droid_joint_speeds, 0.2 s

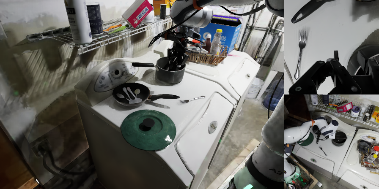R joints -8 8 -8 -111 14 113 71, 560 -99 143, -4 25 -97, 100 -3 -4, 41. Camera 13 533 548, 64 -50 -58, -60 -80 2

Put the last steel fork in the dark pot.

[0.08, -0.44, 0.06, -0.64, -0.32, 0.33, 0.51, 0.54]
